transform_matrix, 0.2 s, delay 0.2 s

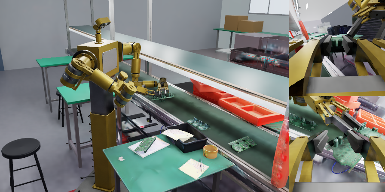R 345 149 140, 52 75 -42, 85 -43 29, 46. L 402 165 145, 28 -96 -4, -95 -26 -18, 25. Camera 940 -1737 853, -32 88 -34, 94 34 0
right matrix: -0.033 0.854 0.520 0.345 0.504 -0.435 0.746 0.149 0.863 0.287 -0.416 0.140; gripper: 0.046
left matrix: -0.167 -0.947 0.276 0.402 -0.085 -0.265 -0.961 0.165 0.982 -0.184 -0.036 0.145; gripper: 0.025

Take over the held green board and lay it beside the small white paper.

right matrix: -0.029 0.849 0.527 0.346 0.504 -0.443 0.741 0.148 0.863 0.287 -0.416 0.138; gripper: 0.000
left matrix: -0.170 -0.947 0.273 0.400 -0.082 -0.263 -0.961 0.164 0.982 -0.186 -0.033 0.147; gripper: 0.000
